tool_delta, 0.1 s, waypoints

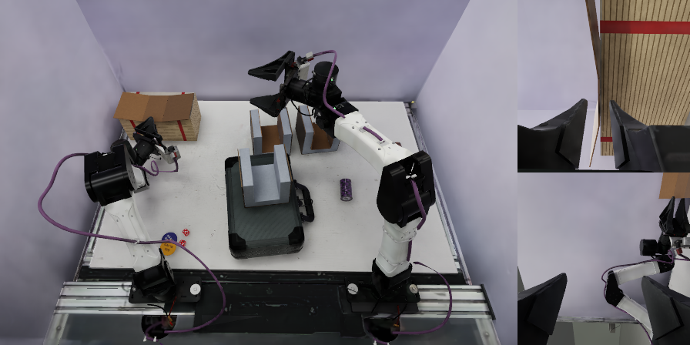R -22 573 636, -89 0 45, -1 100 -1, 91. L -381 816 728, 41 0 91, 1 100 0, 30. Camera 949, -2 84 54, 100 2 0

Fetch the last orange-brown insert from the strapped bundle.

R500500500500499500501 L493503505500497500499
